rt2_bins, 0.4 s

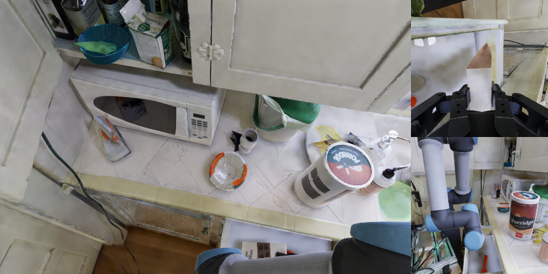R 144 -264 -61, 47 67 -57, 32 47 82, 24. Camera 145 3 883, 46 -13 -88, -26 -97 0

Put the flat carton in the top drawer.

0 137 128 113 129 128 123 254
